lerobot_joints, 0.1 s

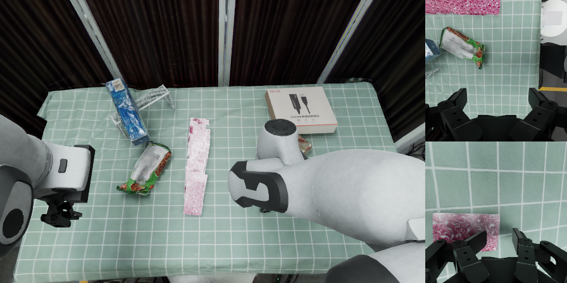R joints 2 15 8 -145 1 142 55, 369 -179 18, -32 0 -95, -95 3 32, 40. L joints 0 -41 0 -153 0 113 45, 334 248 311, 2 0 -100, -100 0 -2, 85. Camera 198 -34 891, 39 1 -92, -1 -100 -1
{"right_j1.pos": 1.5, "right_j2.pos": 15.5, "right_j3.pos": 7.7, "right_j4.pos": -144.7, "right_j5.pos": 1.5, "right_j6.pos": 141.6, "right_j7.pos": 54.6, "right_grip.pos": 46, "left_j1.pos": 0.3, "left_j2.pos": -41.2, "left_j3.pos": -0.4, "left_j4.pos": -152.8, "left_j5.pos": -0.2, "left_j6.pos": 112.8, "left_j7.pos": 44.8, "left_grip.pos": 100}

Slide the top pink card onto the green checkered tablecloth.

{"right_j1.pos": -2.0, "right_j2.pos": 15.0, "right_j3.pos": 5.1, "right_j4.pos": -144.1, "right_j5.pos": -0.7, "right_j6.pos": 138.8, "right_j7.pos": 48.2, "right_grip.pos": 47, "left_j1.pos": 0.3, "left_j2.pos": -41.2, "left_j3.pos": -0.4, "left_j4.pos": -152.8, "left_j5.pos": -0.2, "left_j6.pos": 112.8, "left_j7.pos": 44.8, "left_grip.pos": 100}
